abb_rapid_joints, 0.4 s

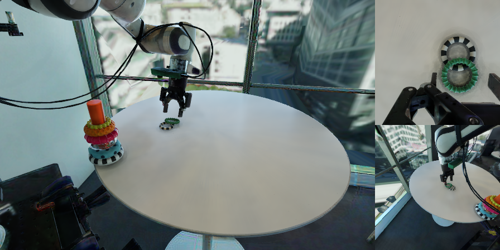R joints 12 53 8 -70 -7 103 5, 634 194 41, -32 -11 -94, -29 96 -2, 76. Camera 213 -453 415, 54 69 -48, 79 -61 0
MoveAbsJ [11.6,52.5,8.4,-70.0,-7.0,102.9,5.1], vmax, fine, tool0;
g_MoveTo 76.2;

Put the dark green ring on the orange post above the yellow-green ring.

MoveAbsJ [11.9,56.5,8.4,-66.1,-6.9,101.0,4.8], vmax, fine, tool0;
